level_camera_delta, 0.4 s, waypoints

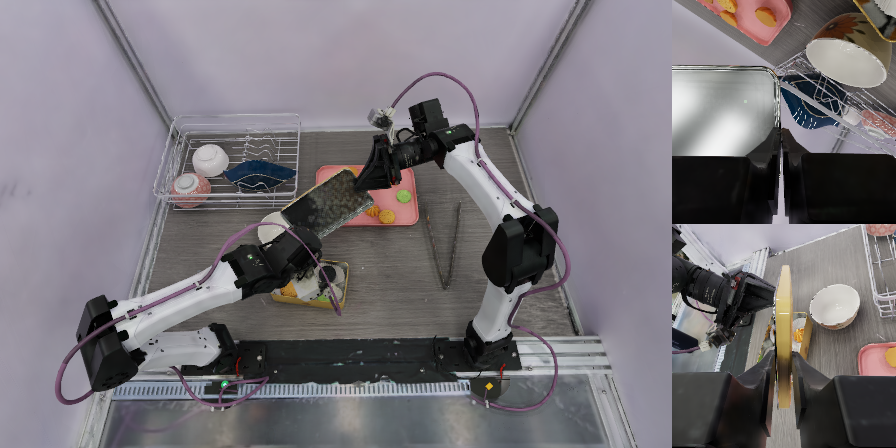R 38 664 490, -96 20 -19, -9 41 91, 14. L -114 755 419, 16 71 68, -82 48 -30, 2. Camera 944, -2 86 50, 100 2 0

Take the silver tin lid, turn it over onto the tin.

R500501501499500499486 L500501499500500500524
